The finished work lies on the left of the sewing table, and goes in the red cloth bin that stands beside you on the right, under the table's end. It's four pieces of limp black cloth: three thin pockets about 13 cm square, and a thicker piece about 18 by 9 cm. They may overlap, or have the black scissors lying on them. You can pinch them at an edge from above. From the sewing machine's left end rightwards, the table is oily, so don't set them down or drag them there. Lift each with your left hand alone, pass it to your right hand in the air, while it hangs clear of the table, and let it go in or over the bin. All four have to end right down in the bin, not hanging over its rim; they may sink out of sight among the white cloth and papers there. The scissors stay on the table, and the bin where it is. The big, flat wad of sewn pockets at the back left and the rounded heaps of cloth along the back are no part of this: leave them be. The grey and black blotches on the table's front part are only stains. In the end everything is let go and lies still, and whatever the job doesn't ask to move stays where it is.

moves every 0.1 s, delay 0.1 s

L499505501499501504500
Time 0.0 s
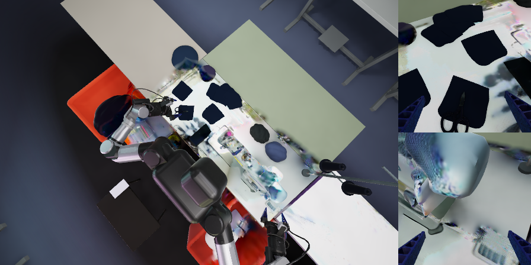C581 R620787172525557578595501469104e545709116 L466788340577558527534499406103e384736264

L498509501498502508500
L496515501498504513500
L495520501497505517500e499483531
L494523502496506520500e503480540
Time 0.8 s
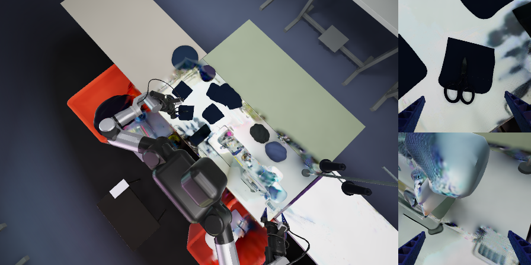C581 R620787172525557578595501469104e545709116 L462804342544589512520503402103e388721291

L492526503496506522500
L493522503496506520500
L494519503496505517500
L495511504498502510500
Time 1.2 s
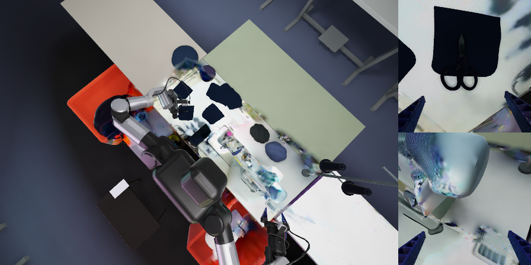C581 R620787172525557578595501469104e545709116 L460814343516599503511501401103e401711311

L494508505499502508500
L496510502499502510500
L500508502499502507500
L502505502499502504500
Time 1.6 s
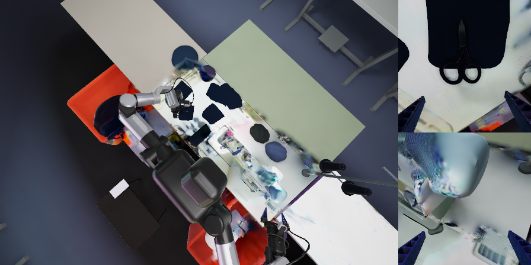C581 R620787172525557578595501469104e545709116 L458818344502600500507500400103e408714318

L499502502
L501501500
hold
hold
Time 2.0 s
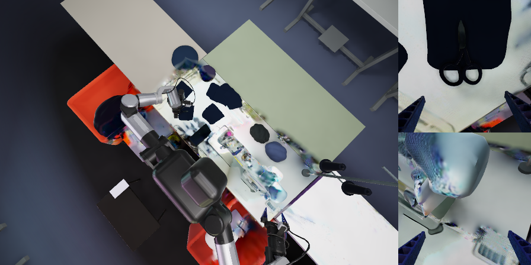C581 R620787172525557578595501469104e545709116 L458819344500600500506500400103e409718319

hold
L500501500500495500500
L500501501500490500500
L500501501500483500500
L500502501500478499500
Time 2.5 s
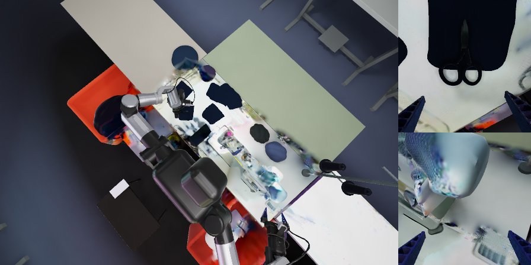C581 R620787172525557578595501469104e545709116 L458819344499600500513500401103e409718319

L500503501500477499500
L499503501500476500500
L499503501500476501500
L500502501500477500500
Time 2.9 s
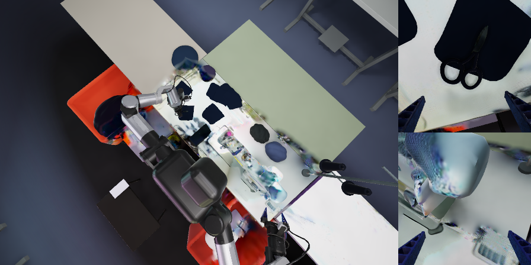C581 R620787172525557578595501469104e545709116 L458820344500600500551500414103e409721318

L501502501500477500500
L499503501500476500500
L499503501500476500500
L499503501500476500500
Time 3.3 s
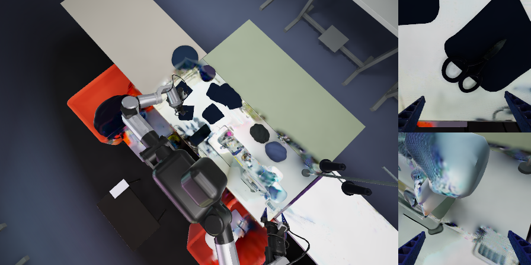C581 R620787172525557578595501469104e545709116 L458821345500600500578500438103e409723318

L499503500500477500500
L499503500500477500500
L499503501500476500500
L498503501500476500500
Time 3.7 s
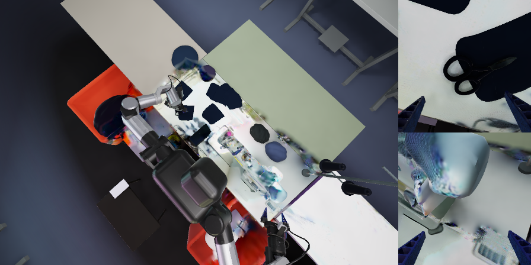C581 R620787172525557578595501469104e545709116 L458822345500600500594499465103e408725317

L498503501500476500500
L499503500500477500500
L499503500500477500500
L499503500500476500500
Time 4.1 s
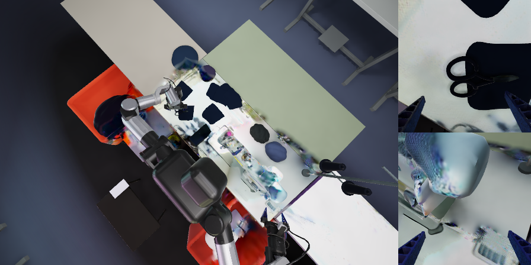C581 R620787172525557578595501469104e545709116 L458824345501600500600499506103e407727316

L498503501500476500500
L498503501500477500500
L498503500499476500500
L499503500499476500500
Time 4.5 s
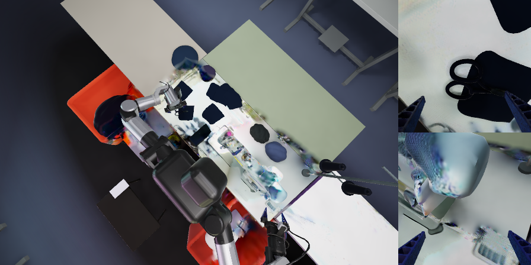C581 R620787172525557578595501469104e545709116 L457825346501600500591499542103e406729314

L499503500500477501500
L499503500500477501500
L499502500500477500500
L499502500500476500500
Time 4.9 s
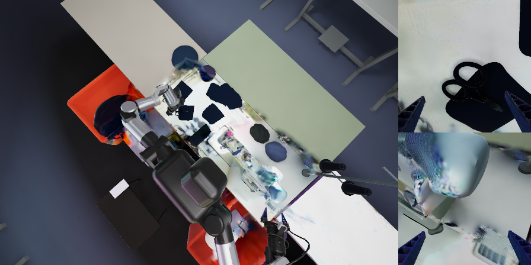C581 R620787172525557578595501469104e545709116 L457826346500600500570500571103e406732313

L500503499500476500500
L500503499500477500500
L499503500500477500500
L500503500500477500500
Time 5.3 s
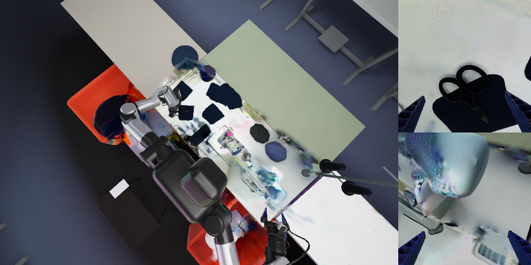C581 R620787172525557578595501469104e545709116 L457827346500600500539500592103e405734312

L500502499500477499500
L500502499500477499500
L499505499500483500500
L500507499500488500500
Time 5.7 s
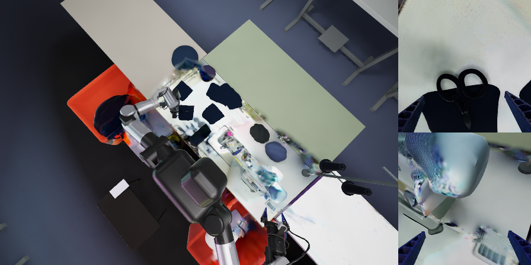C581 R620787172525557578595501469104e545709116 L457828346501600501506499600103e404737310

L500511499500494500500
L500514500
L500511500
L500506500
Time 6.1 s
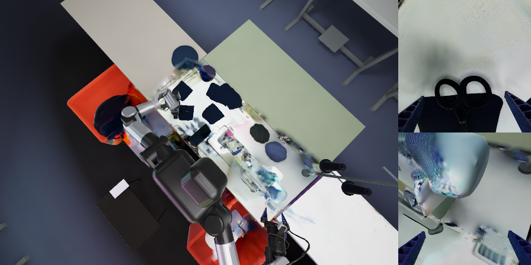C581 R620787172525557578595501469104e545709116 L457833346500600501498499600103e404740309

L500503501
hold
hold
hold
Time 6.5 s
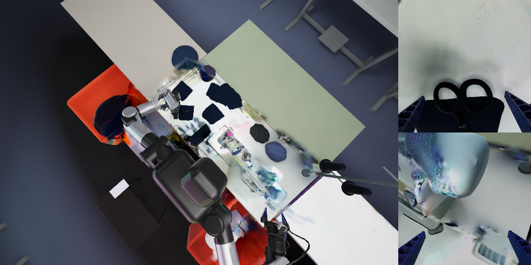C581 R620787172525557578595501469104e545709116 L457834346500600501498499600103e405741308

hold
L499500500500499500481
L498500500500499500481
L498500500500500500490
hold
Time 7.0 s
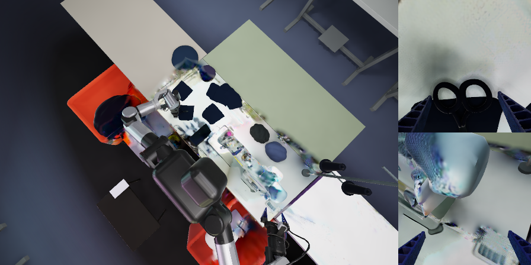C581 R620787172525557578595501469104e545709116 L457834346500600501498499600085e405741308

hold
hold
L499500500499500500460
L499500500499500500460
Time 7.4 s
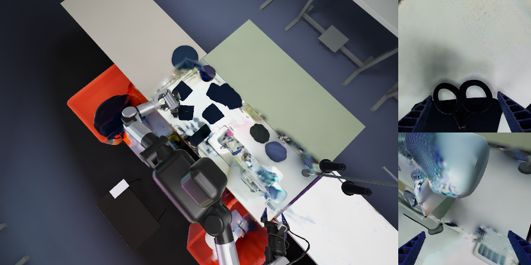C581 R620787172525557578595501469104e545709116 L456834346501600500498500600079e405741308

L500500501500499500460
L500500500500500500460
L500499500500500500460
hold
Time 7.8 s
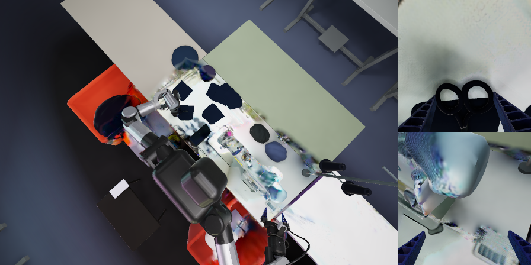C581 R620787172525557578595501469104e545709116 L456834346501600500498500600072e405741308

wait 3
L500495499
L500490500
L499482502
L498476502
L484478510
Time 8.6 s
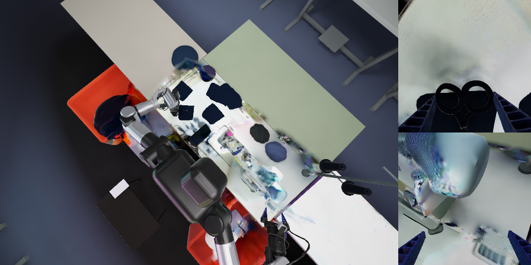C581 R620787172525557578595501469104e545709116 L456828346501600500497500600072e403738308

L471483518
L456493527
L450499532
L457509526
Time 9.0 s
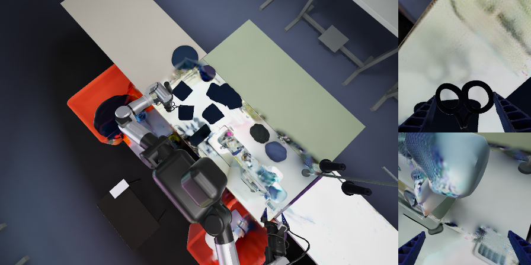C581 R620787172525557578595501469104e545709116 L443823354501600500499500600072e400733307

L469515520
L485520509
L495520503
L500517501
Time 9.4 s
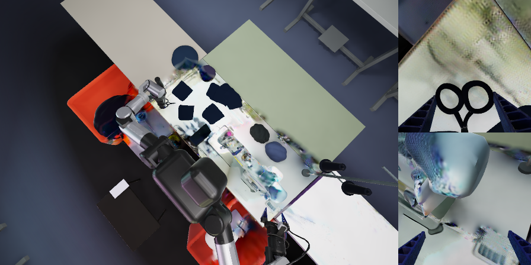C581 R620787172525557578595501469104e545709116 L432829360500600500498500600072e400735307

L500513501
L501508501
L500505501
L500503501
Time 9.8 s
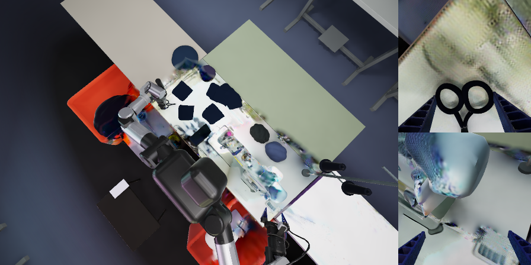C581 R620787172525557578595501469104e545709116 L433834360500600500497500600072e402738307

hold
hold
hold
L500500501500500500519
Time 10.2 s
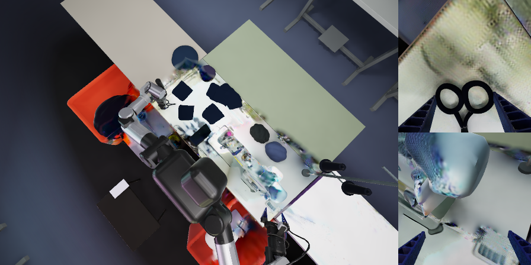C581 R620787172525557578595501469104e545709116 L432834361500600500498500600072e402738307

L500500500500500500519
L500500500500500500515
hold
hold
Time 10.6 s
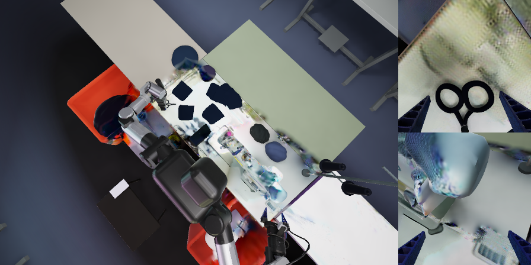C581 R620787172525557578595501469104e545709116 L433834361501600500497500600090e402738307

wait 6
L500493500
L500485500
L501471501
L501462501500502501500
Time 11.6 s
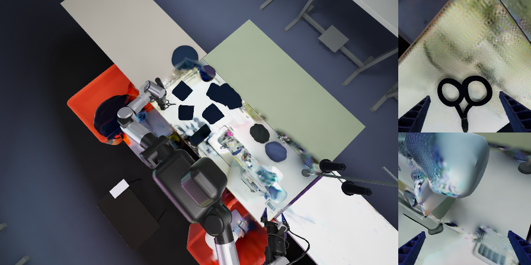C581 R620787172525557578595501469104e545709116 L433830361501600500497500600090e401736307

L513466506501511502500
L525474510501518502500
L533486512501521501500
L533495513502522502500
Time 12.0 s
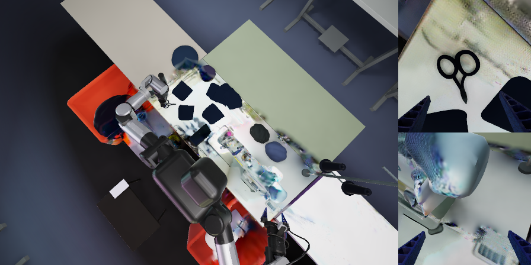C581 R620787172525557578595501469104e545709116 L439817363498600501516500599090e403730311

L532500512501522503500
L533499513501522503500
L530500511501519502500
L527500509501516501500
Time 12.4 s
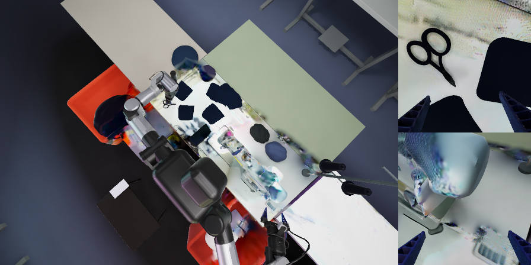C581 R620787172525557578595501469104e545709116 L452817368495600504547499588090e413732319

L521500508501513501500
L517499507500510501500
L511500504500507501500
L508500503500505500500
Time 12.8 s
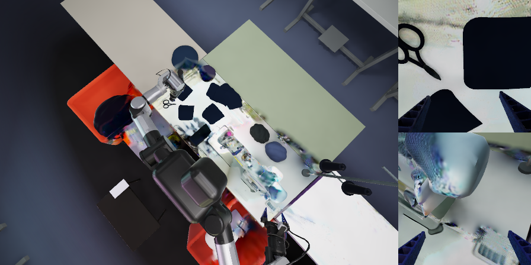C581 R620787172525557578595501469104e545709116 L461817371494600505562500578090e420735322

L503500501
hold
hold
hold
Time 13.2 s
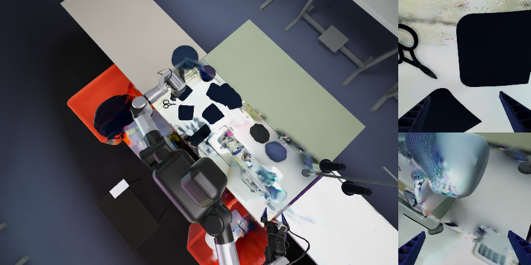C581 R620787172525557578595501469104e545709116 L462817371494600505565500576090e421736323

L499513500500500501460
L499525500500500501460
L500531497500500500465
L500530499500499500484
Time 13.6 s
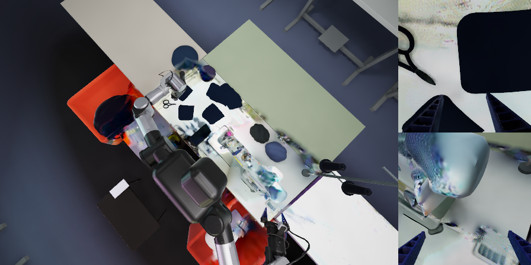C581 R620787172525557578595501469104e545709116 L462824371494600506565500576051e423739322

L499524499500500500494
L500517500
L499510501
L500508499
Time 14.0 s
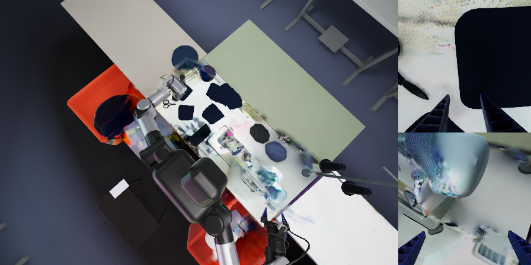C581 R620787172525557578595501469104e545709116 L462832371494600506565499576041e425743321

L500503501
hold
hold
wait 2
L501501499500500500460
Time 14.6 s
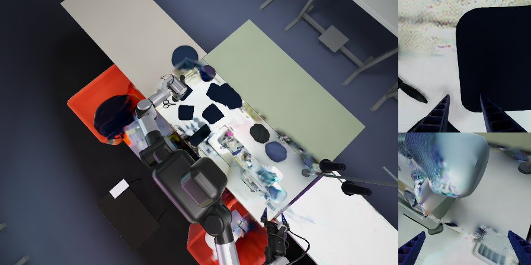C581 R620787172525557578595501469104e545709116 L462834371494600506565499576040e425744321

L501501499500500500460
L500501499499500500476
L500501499499500500493
L500501499500499500493
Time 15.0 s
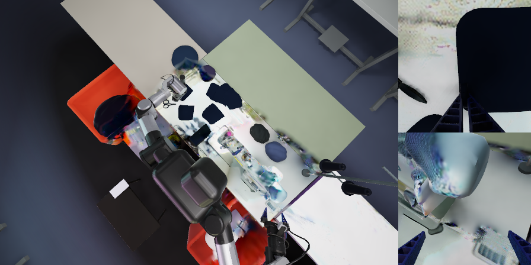C581 R620787172525557578595501469104e545709116 L462834372494600506565500576008e425744321

L500501499500500500493
hold
hold
hold
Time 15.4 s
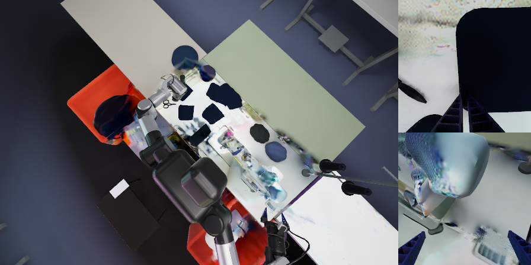C581 R620787172525557578595501469104e545709115 L462834372494600506565499576008e425744321

hold
R492492500501498500484 L501494498
R485484500502496499484 L501487496
R475473499504492499492 L503474496
R467466499505490499500 L504465496
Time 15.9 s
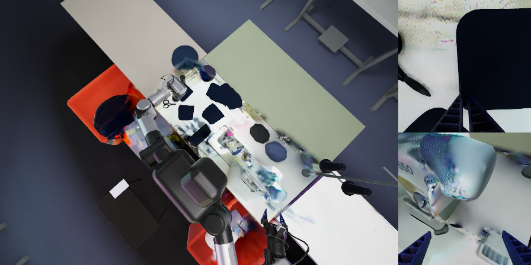C581 R615782173521555581596501474089e541708115 L462830370494600505565500576008e424742321

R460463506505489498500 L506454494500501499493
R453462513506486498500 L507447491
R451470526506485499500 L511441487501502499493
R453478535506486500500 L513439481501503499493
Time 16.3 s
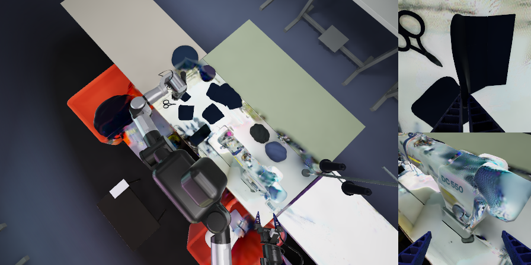C581 R597767176507548588600501491089e532704113 L465811366494600504565501576008e419733322

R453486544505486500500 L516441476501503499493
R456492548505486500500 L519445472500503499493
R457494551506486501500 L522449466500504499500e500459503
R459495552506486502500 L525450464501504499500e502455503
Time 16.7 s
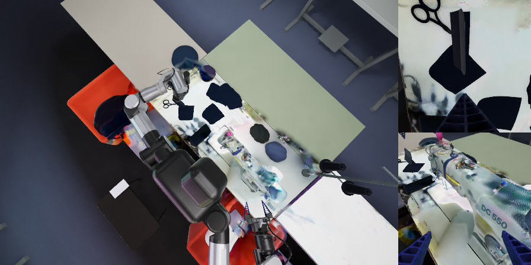C581 R579762195489540591599501511089e528703113 L472788353496600503567501574000e417723323

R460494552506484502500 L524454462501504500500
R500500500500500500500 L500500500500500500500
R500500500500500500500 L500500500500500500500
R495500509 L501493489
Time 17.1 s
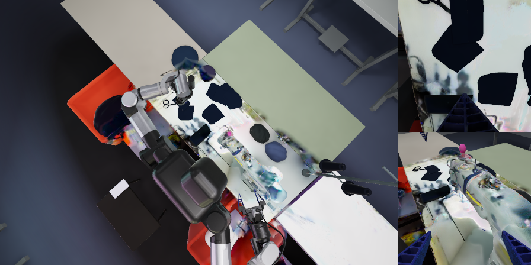C581 R570761206479536591597501522089e532704113 L477778345497600502569501573000e418713324

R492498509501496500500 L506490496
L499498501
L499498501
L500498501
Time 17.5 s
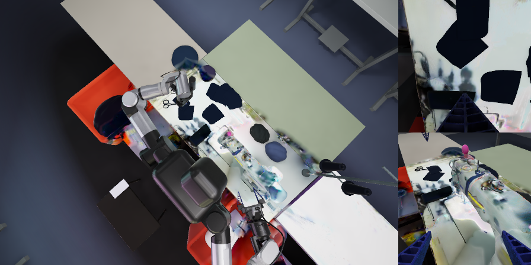C581 R568761208476536590597501525089e533705114 L478777343497600502569501573000e418713324

L500498501
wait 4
L500509506500500500540
L500518511501500500540
L500531516500500500528e504507502
L499540522500501501508e506512503
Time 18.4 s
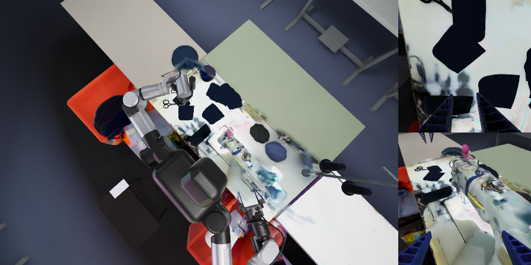C581 R568761208476536590597501525089e533705114 L478779345496600503569500573032e418714324

L497548527501500502500
L500553528501500501500
L499549526501500501500
L499542523
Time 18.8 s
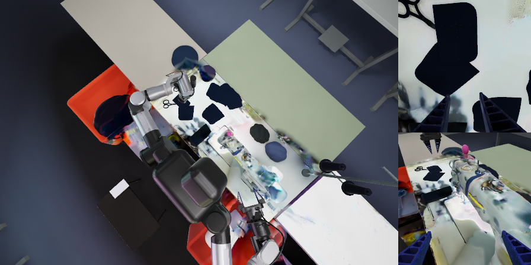C581 R568761208476536590597501525089e533705114 L478801358495600506570500571039e423724326

L500533519500500500500
L499527515500500500500
L499519510
L499513506500500501500
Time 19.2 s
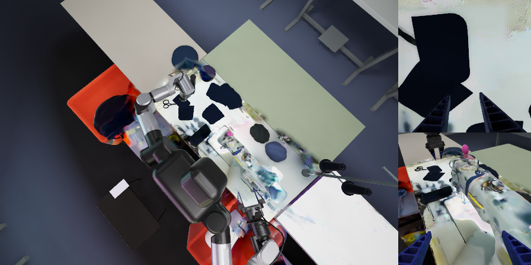C581 R568761208476536590597501525089e533705114 L478814365495600506571499571039e427732326

L501506503
L501502501
hold
hold
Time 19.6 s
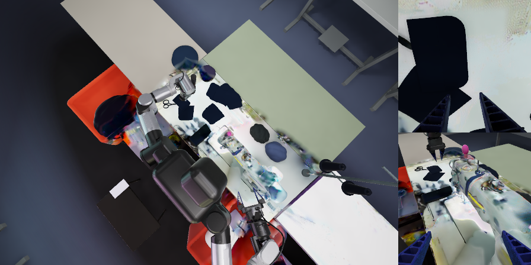C581 R568761208476536590597501525089e533705114 L478816366494600507571500571039e429734326

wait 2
L500509500
L500516500
L499527499500498500500
L498536499
L497531498
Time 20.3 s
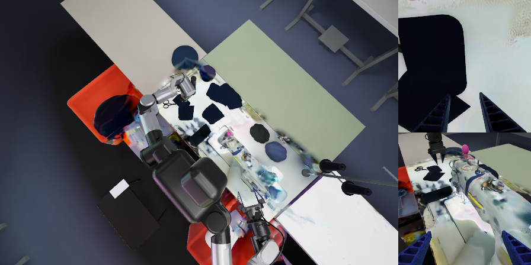C581 R568761208476536590597501525089e533705114 L478824367494600507570499571039e430738326

L498522499
L499514500
L499510499
L499506500
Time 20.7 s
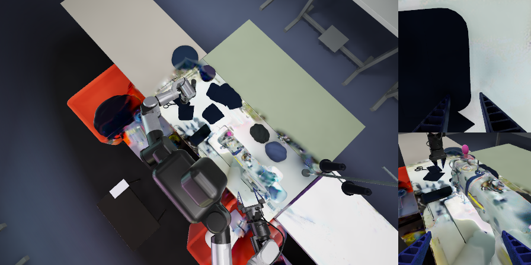C581 R568761208476536590597501525089e533705114 L478832366494600507570499572039e432742324

L499505500
L500503500
L500503499
L499503499
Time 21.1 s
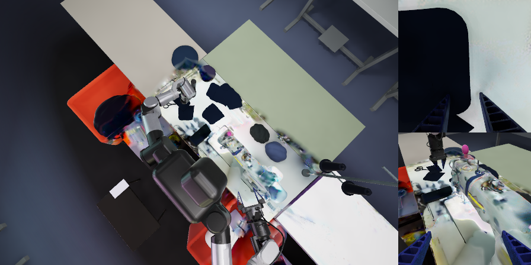C581 R568761208476536590597501525089e533705114 L478833367494600507570499572039e433743324

L499502499
L499502498
L499502498
L499502499
L499502499
L499502498
L499502498
L499502499
L499502499
L499502498
L499502498500499500460
L499502499500499500460
L500502499500500500476
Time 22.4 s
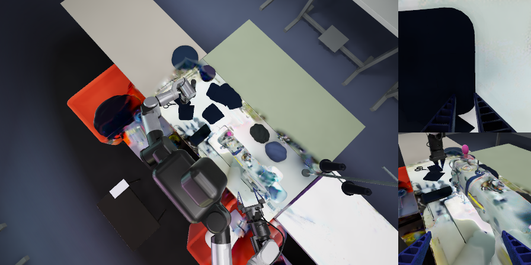C581 R568761208476536590597501525089e533705114 L478833367494600508569499572017e433743324

L498503497499500501493
L498502498499500500493
L499502498499500500493
L499502498
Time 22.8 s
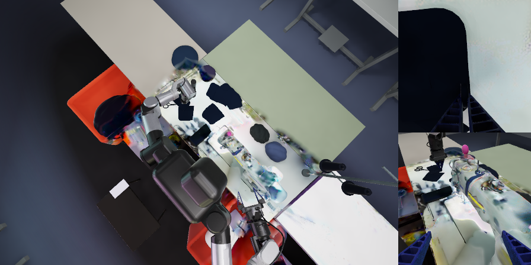C581 R568761208476536590597501525089e533705114 L478833367495600507570498572008e433743324

L499502498
L499502498
L499502498
L499502498
L499502498
L499502498
L499502498
L499502498
L499502498
L499502498
L499502498
L499502498
R494499508501498501500 L499495497
R488498517503495502500 L499489496
R479495529505491503500 L502477496
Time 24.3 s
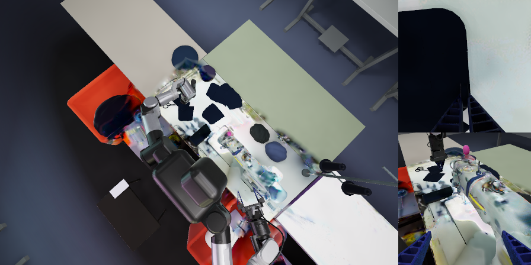C581 R567761210474535590596501527089e536705114 L478833366494600506569500572008e432742324

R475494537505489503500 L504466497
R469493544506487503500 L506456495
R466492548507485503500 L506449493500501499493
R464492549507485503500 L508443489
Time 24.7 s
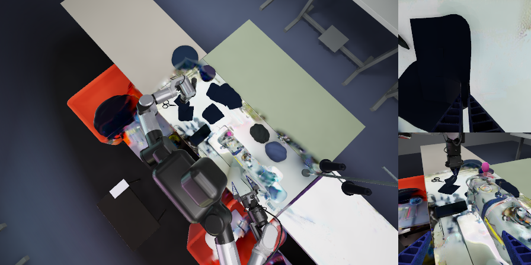C581 R557758227458526587590502543089e550707118 L478819363494600505569501572008e428735326

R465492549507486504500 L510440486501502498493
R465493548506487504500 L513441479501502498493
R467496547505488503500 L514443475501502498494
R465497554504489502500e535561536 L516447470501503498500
